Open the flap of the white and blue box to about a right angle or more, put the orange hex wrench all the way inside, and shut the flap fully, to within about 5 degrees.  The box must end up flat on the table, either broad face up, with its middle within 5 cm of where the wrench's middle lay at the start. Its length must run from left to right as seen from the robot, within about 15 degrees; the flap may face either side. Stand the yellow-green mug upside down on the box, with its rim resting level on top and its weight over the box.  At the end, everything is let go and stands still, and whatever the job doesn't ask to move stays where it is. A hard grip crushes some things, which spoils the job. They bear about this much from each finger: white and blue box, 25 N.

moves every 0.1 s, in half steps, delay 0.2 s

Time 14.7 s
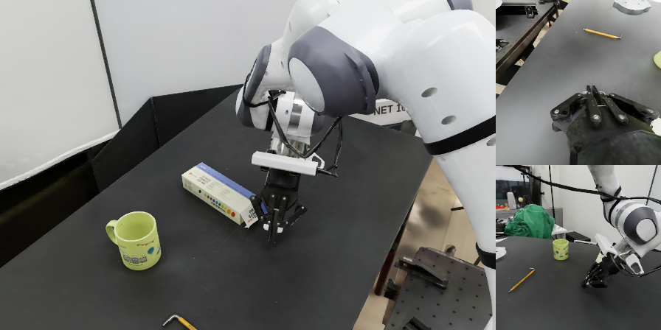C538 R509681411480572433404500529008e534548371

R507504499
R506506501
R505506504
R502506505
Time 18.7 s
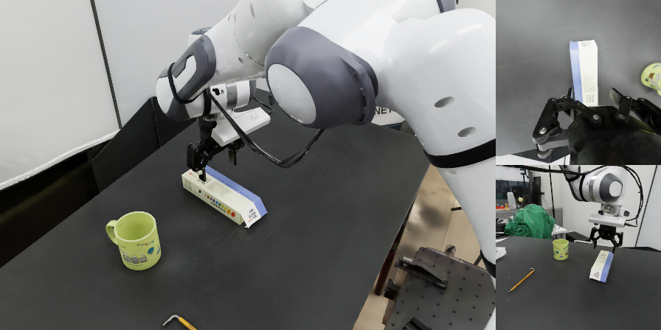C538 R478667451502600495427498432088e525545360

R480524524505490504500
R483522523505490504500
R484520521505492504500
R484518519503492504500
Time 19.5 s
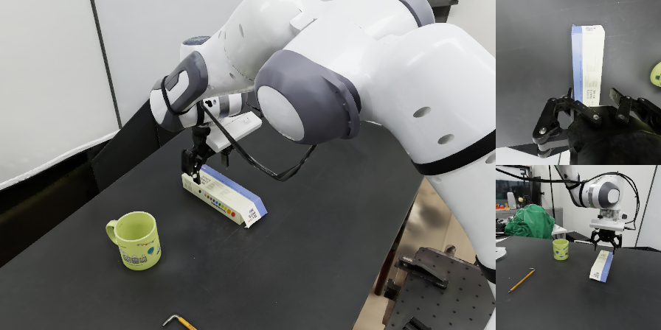C538 R473672455502600499431501428088e523550362

R494504508500494504500
R495504506500494504500
R495504506500496504500
R497504505
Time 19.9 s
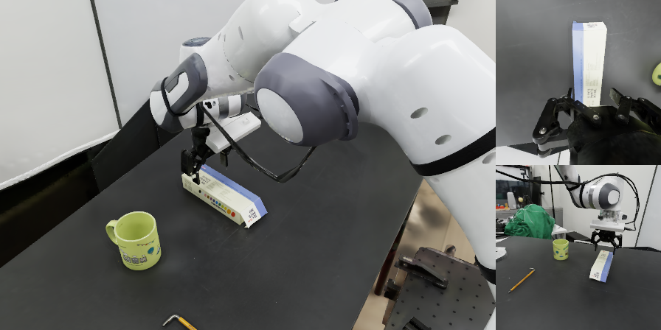C538 R473672456502600500432501427088e523551363

R498502504
hold
hold
hold
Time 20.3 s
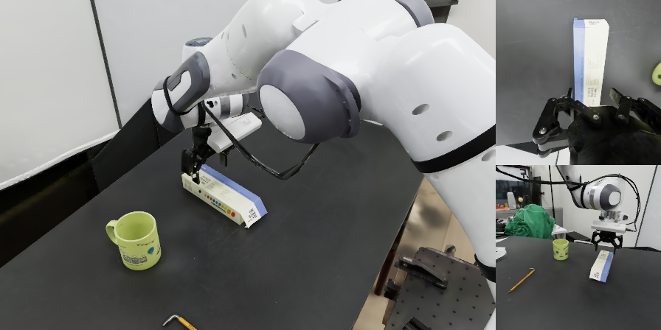C538 R473673457500600500433500426088e524552364

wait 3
R503512504
R506526507
R505546509
R503560508
R499564506500498500492
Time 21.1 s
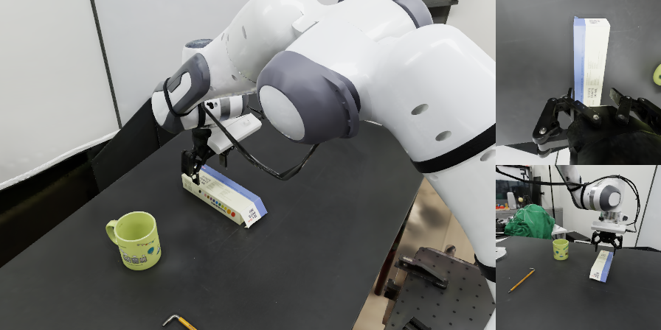C538 R473674457500600500433500426088e524552364

R497560505500498500492
R500540509499506502494
R504520515499512502500
R510504520499522502500
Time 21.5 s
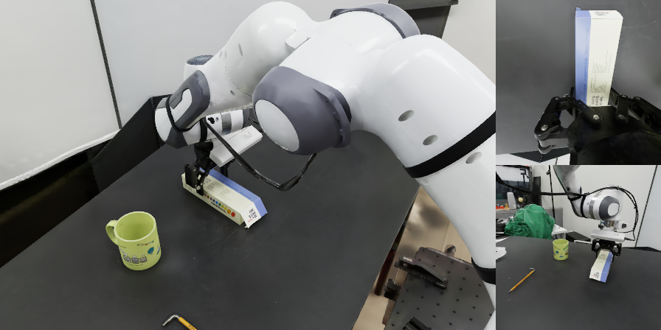C538 R474683457501600500433501426079e523557366

R513496524500530504500
R519496525498536504500
R524498524498542504500
R531500523499546502500
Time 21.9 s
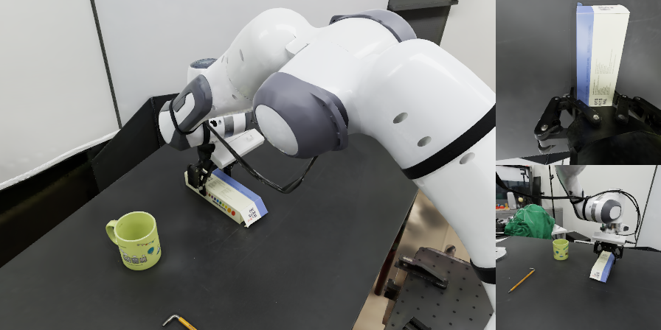C538 R476685460501600501428501431079e523559368

R535502523497550501500
R539502520497554501500
R542500519497556501500
R545500517497558501500
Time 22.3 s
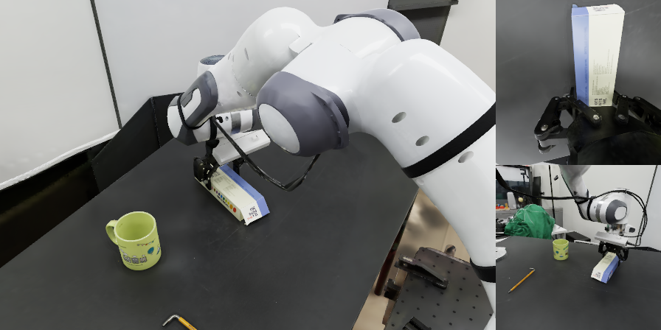C538 R480685464501600501416501447079e524560369

R549498514497558501500
R552498507496560503500
R555498499496560503500
R558498494495560502500
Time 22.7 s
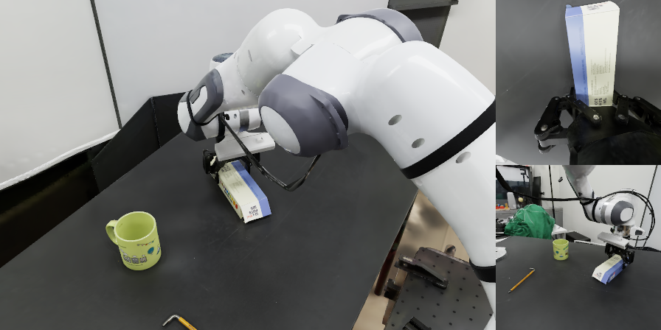C538 R487685468501600502405501470079e525561370

R558496490497558501500
R556494484497558501500
R554492479496556503500
R549490475498554504500
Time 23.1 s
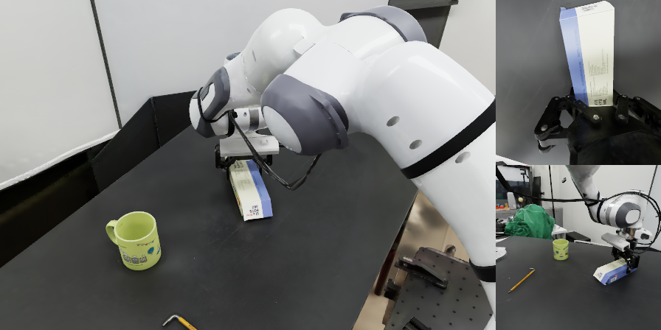C538 R496686470501600501400501499080e526560371

R546486473499550502500
R541482469499546502500
R538480467499544502500
R531480466498538504500
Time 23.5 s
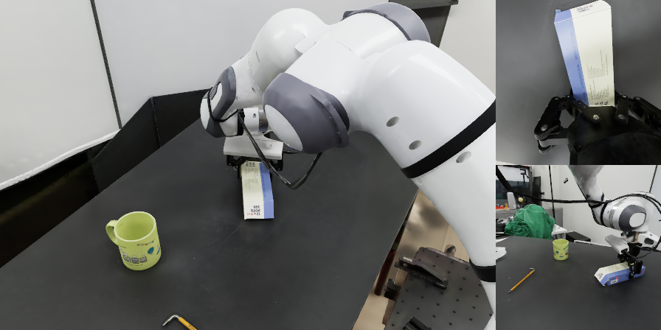C538 R502687470501600501402501519080e526560371

R527480466498534504500
R519470469498526504508
R513462473499518502508
R506436474499514502506
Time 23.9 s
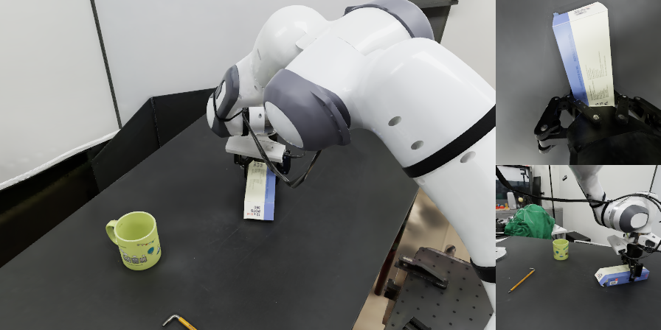C538 R506687468501600500406501534082e526557370

R503416475499510502500
R500400467498510504500
R501394454495508502500
R494416422493508501500
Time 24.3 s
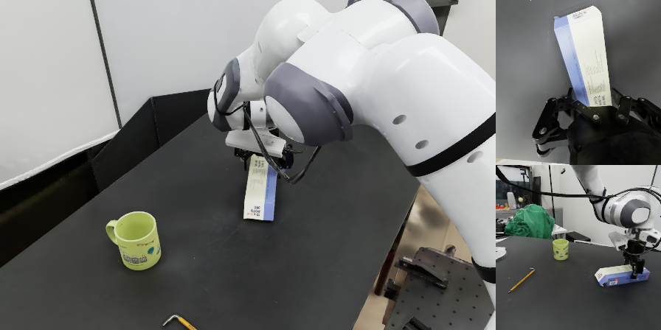C538 R506679470501600503407500536088e526553367

R487438395491508500500
R487462386491508500500
R486474379492506498500
R488476380496506498500
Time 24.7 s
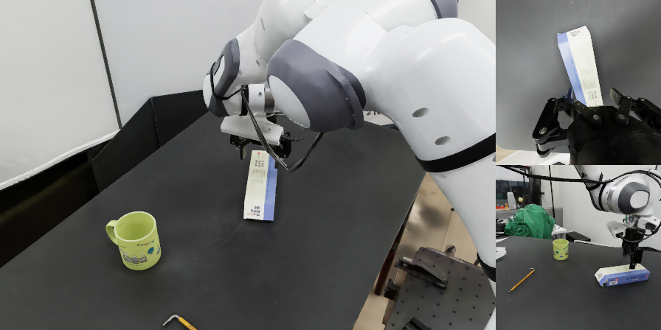C538 R502670463500600502407499537088e526545361

R492476390498506499500
R493478388501504498500
R497480393503502499500
R500482401503500499500
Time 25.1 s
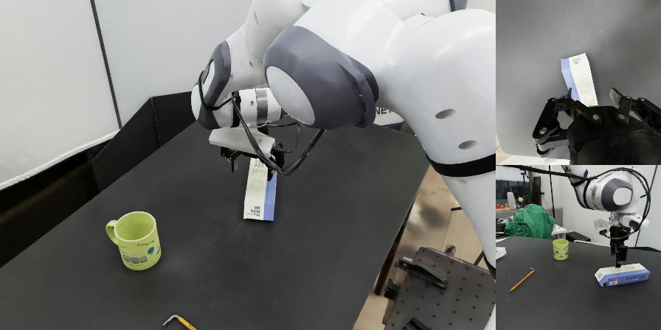C538 R498670451501600501407500536088e525540355

R506482421
R511484430503500499500
R515484441
R515486445503500499500
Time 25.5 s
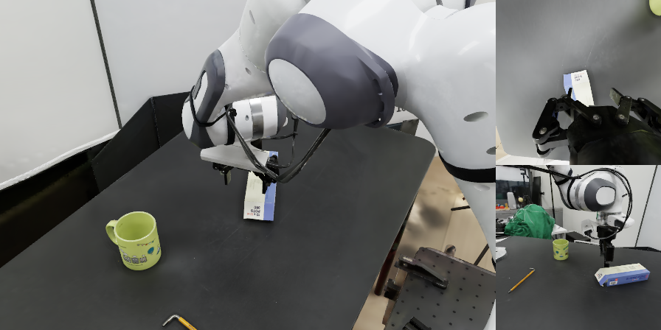C538 R495670440502600503406500533088e525535348

R513486449
R513486453503500499500
R513486458
R513486458503502499500
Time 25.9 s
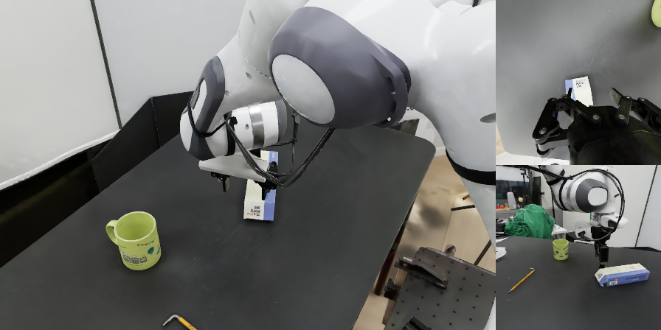C538 R494670436502600505405501530088e525533345

R512486459
R513486462502502501500
R515484467
R517484473
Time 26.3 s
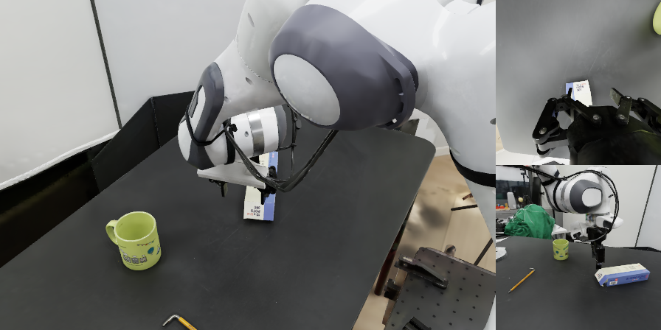C538 R494671433503600507404501528088e525532343

R517482477
R516482479
R516484481
R513486482
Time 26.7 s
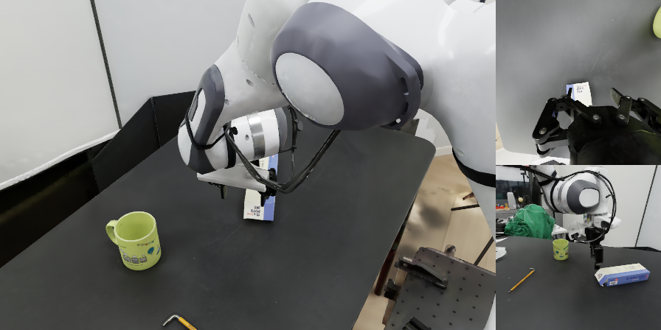C538 R494671431503600507404500527088e525531342

R509490486
R504494491
hold
hold
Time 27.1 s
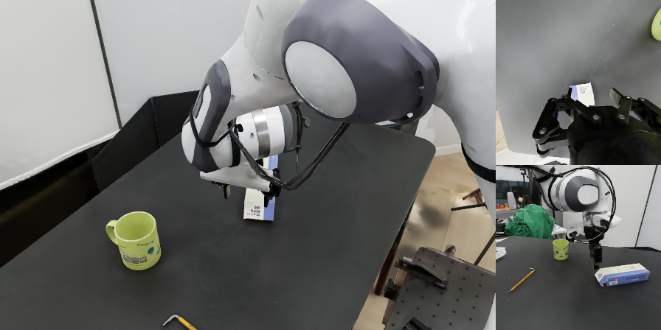C538 R496669429502600507404500529088e527529341

R500502504
R499504506
R499504506
R497504505
R497504505
R497504505
R497504505
R497504505
R511512505488496501460
R525518503476490504460
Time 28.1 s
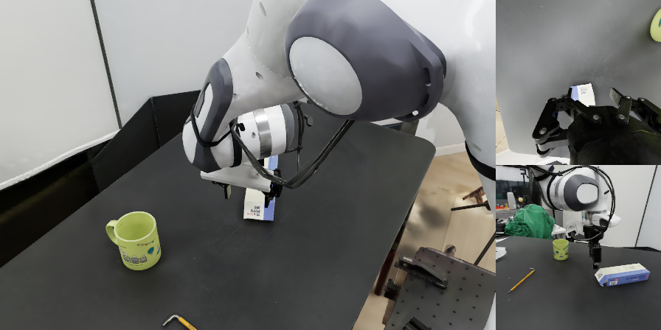C538 R496668428502600507405500530088e528528341

R537526502464484507460
R540526503456482510460
R536526504451482515460
R529524500450482517460
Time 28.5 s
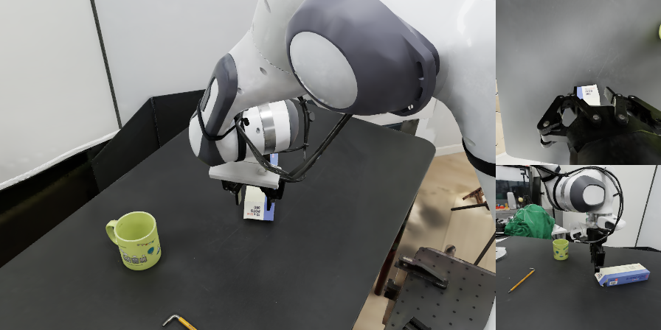C538 R501671428503600498403503526062e529529345

R519528498452480517469
R515530496452480517478
R502538492462484515487
R491544491471490515500
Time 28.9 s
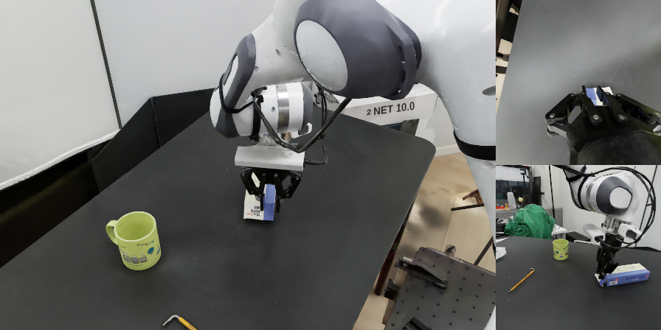C538 R510674429501597476402505517027e532533355

R480536491481494513500
R475532488488496512500
R474524490490498511500
R474520490492498512500
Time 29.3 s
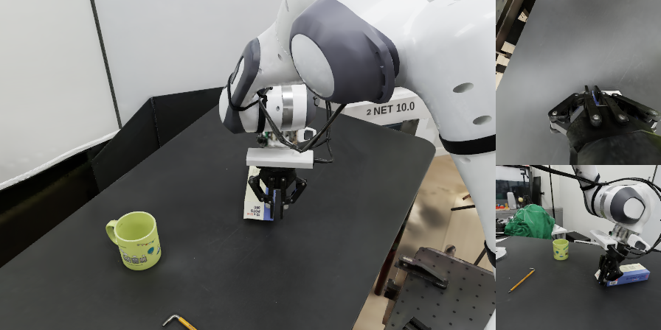C538 R513680428500594466401505512018e532539362

R477516493492498512500
R478514499494498513500
R479516501494500513500
R480514506495500511500
